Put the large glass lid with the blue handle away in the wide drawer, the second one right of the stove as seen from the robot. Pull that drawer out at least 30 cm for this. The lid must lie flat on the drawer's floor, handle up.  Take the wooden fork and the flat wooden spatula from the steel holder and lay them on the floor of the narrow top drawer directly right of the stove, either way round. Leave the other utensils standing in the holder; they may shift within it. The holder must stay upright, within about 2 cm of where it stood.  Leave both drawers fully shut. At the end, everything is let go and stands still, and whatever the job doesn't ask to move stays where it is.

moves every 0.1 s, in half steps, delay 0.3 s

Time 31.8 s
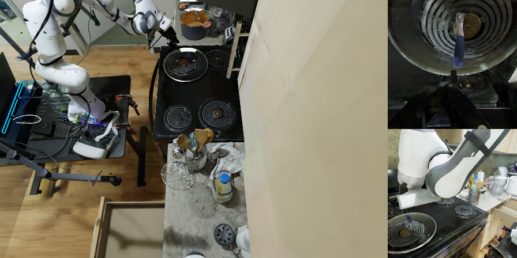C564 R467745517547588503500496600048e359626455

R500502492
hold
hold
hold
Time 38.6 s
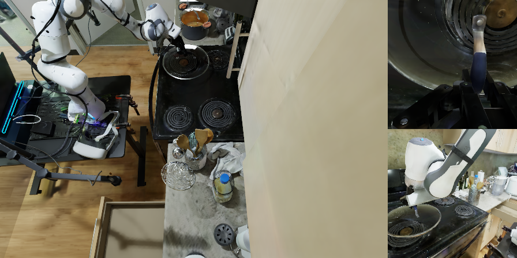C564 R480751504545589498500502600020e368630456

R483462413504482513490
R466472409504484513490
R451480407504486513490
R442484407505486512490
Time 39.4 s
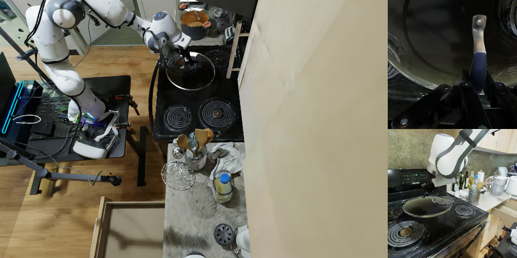C564 R488743476539592505487501599020e369624439

R431488415508490503490
R432490416510490502490
R432490416508490500490
R430492417508492500490
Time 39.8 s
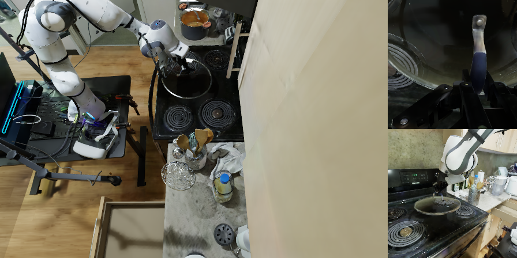C564 R482743461535593507484499599020e365621432

R430492417508492500490
R430492420510494499490
R432492419509494498490
R430492417509494498490
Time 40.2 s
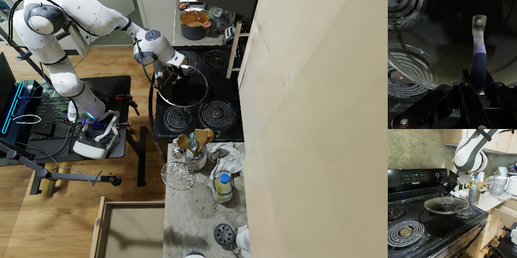C564 R476744448533594510481497598020e361619426

R430492417509494498490
R432492419509494498490
R433492420509496498490
R434492422509496498490
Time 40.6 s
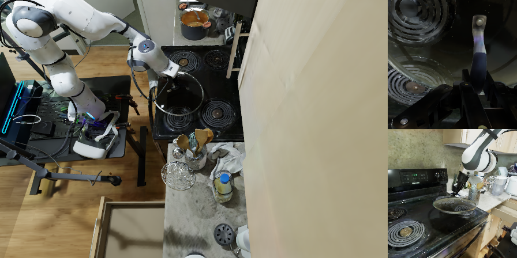C564 R469745435532594512479495598020e356617422

R436494423509498498490
R436494423510498496490
R437494428510498496490
R438494426510500496490
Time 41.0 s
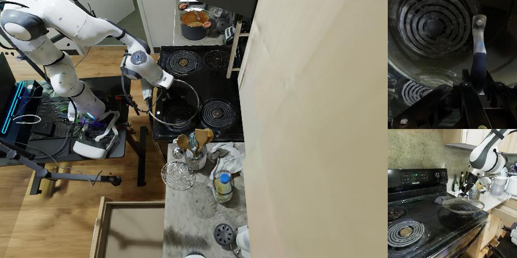C564 R463746420532594513478494597020e351616417

R441496429510502496490e446496473
R442496431510502496490e449496476
R445498431510504496490
R448498431509504498490
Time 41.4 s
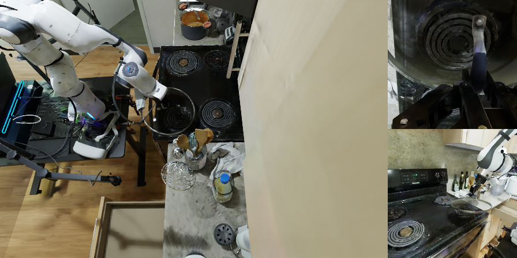C564 R456748406533594513479494598020e347615413

R451498434509506498490
R452498433509508495490
R454498431509510495490
R455500433507510493490
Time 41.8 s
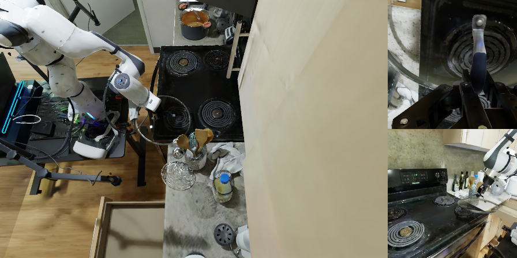C564 R450749392533594511483494598020e345615411

R458500430507512493490
R460502429505512493490
R463506426505514493490
R465508423502516493490
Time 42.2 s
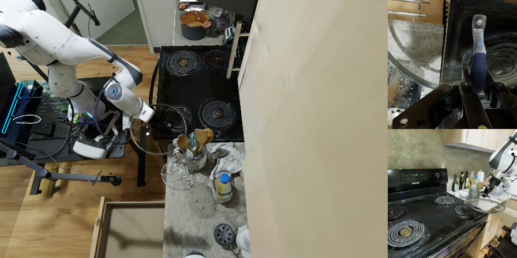C564 R444751378534593509489495599020e344615409

R470510416500518494490
R475512412497520494490
R480514407495522494490
R482516403493522495490
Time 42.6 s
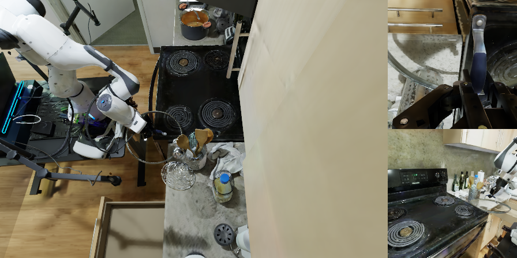C564 R438752366537593507496494600020e344616407

R484518402493522495490
R485518400492524497490
R488520400490526495490
R488520400492526497490
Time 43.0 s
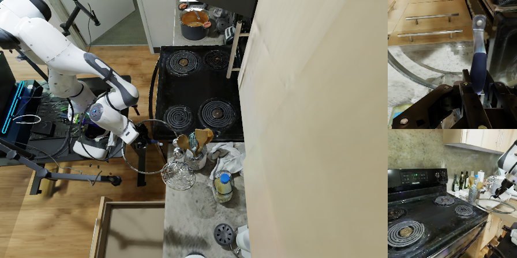C564 R434754355539592503506494600020e347616406

R488520397492528497490
R485520395492528497490
R487522396492528494490
R488522395492528494490
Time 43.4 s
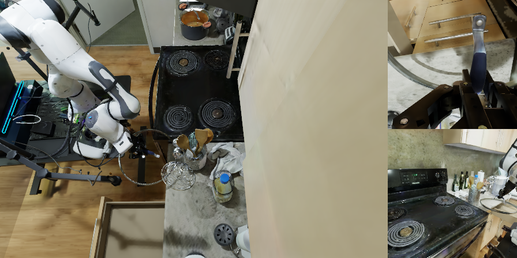C564 R430757339540591492522499598020e358618408

R489522396492528494490
R491522395492526494490
R491524395492528494490
R490524393492528494490
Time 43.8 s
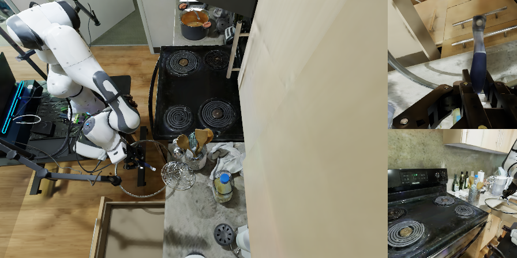C564 R426760325539590483537502593020e368622408

R490524393489528494490
R488524392489528494490
R488522392489528494490
R485522392489528494490
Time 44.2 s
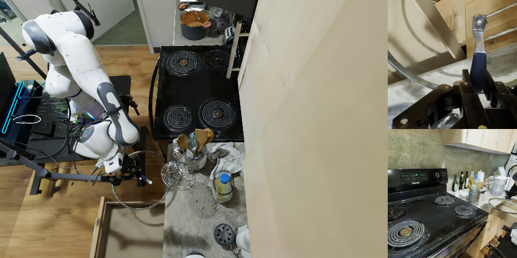C564 R423763310537589474550504586020e378628405

R485522392489530494490
R484522390490530492490
R484522390490532492490e542560451
R486522389490532492490
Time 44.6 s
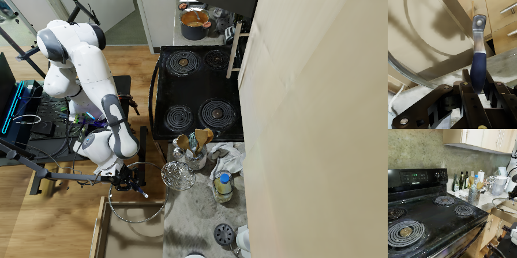C564 R420766296534587465562507578020e386635401

R484520387490534492490
R481518387489534494490
R479518387487534495490
R476518387487536495490
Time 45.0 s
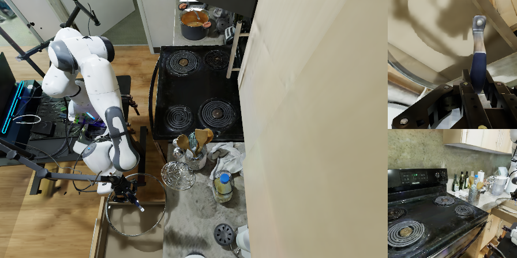C564 R417769282531585457572508569020e392643395

R474518388487536495490
R473518387486536496490
R473518387486536496490
R473516387486536496490
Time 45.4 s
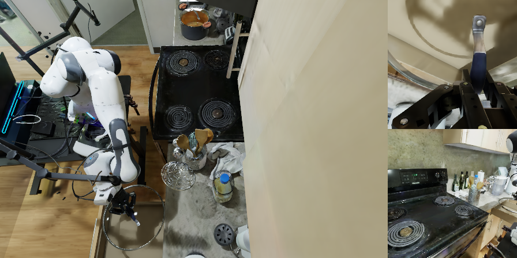C564 R415772268526583451581508557020e396652388

R473530392497534497490
R474544400507532499490
R474544415510528499490
R484562441517518498490
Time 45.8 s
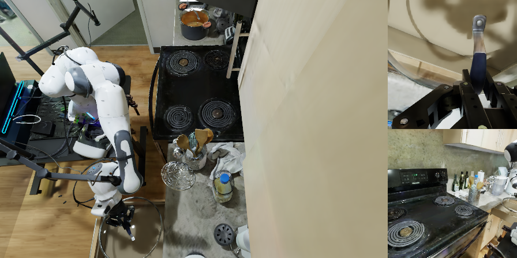C564 R412775253520581444590508544020e399663381

R496580466524510497490
R501572483523506498490
R501576486514504498490
R499578487506504500490
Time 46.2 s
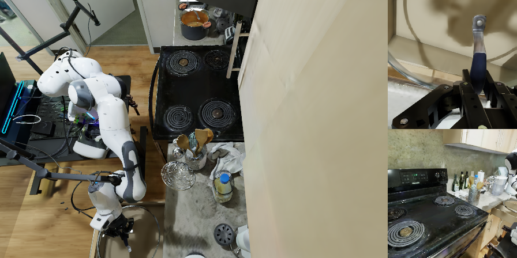C564 R409783243514585448594505533020e398672374

R499570487
R498570489
R495562488e486544472
R494552487e484536474
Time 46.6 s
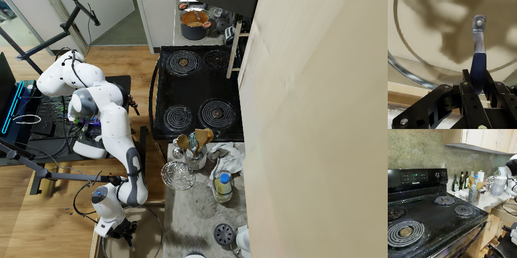C564 R410794243513589455594502533020e398681370

R491540484496504496490
R488528484
R488522484
R488512487
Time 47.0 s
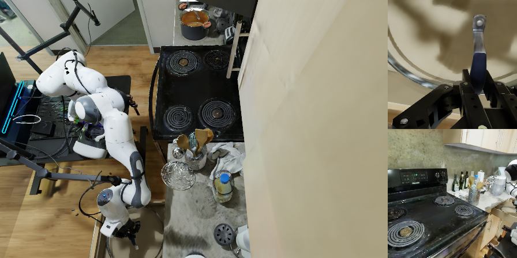C564 R411805244513589457594502533020e397688368

R489512488
R488512489
R486516491
R486514491
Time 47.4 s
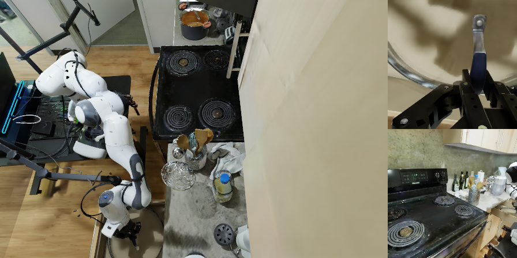C564 R411808243514589457595501533020e396691366

R486512491
R486510491
R486504491
R486502491
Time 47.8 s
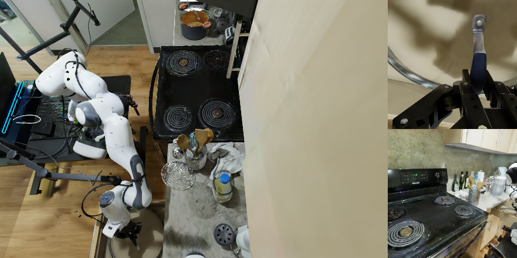C564 R412810243514589457594501533020e396692365

R486500491496504498529
R485498492496504498529
R486498494496504498529
R484508503500502500521
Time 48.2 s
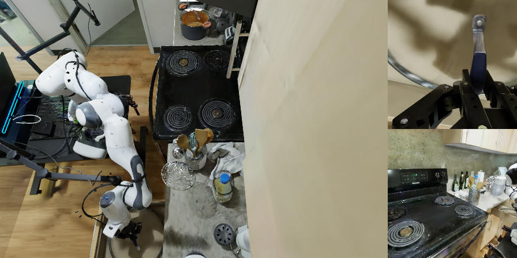C564 R412811242514589457594502533020e395693365

R482520513504502499512
R484522518
R489522518
R494518517
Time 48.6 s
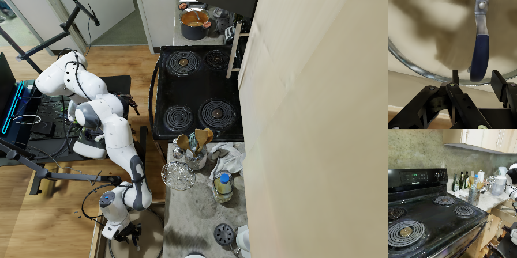C564 R412808239514588454595502532047e395693365

R499512511
R501506507
hold
hold
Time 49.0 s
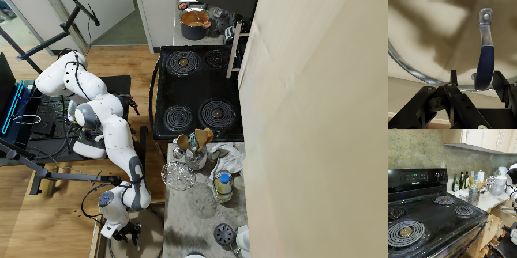C564 R410811241513588455595502531049e395693364

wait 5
R494464517
R488430535
R465418548503508500500
R446414557504518499500
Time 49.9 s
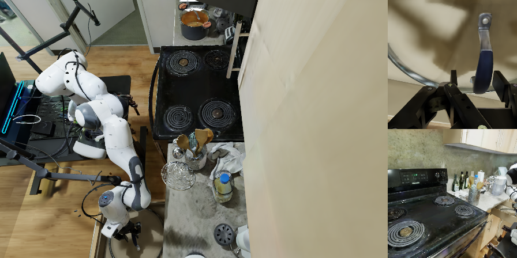C564 R410811242513588455595502532049e395692365

R451434550504516499500
R435454551507522499500
R421468547507528499500
R409472545509534498500
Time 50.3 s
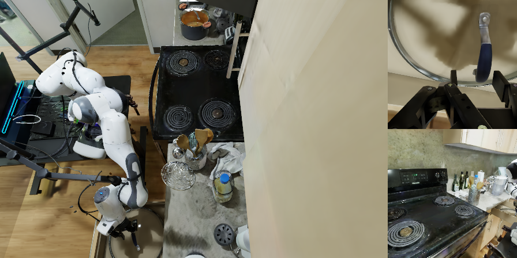C564 R406803245512589455596501528049e396685367

R404472546509538498500
R404472546507540496500
R408470548509540495500e487442512
R410472549506542492460e484444509
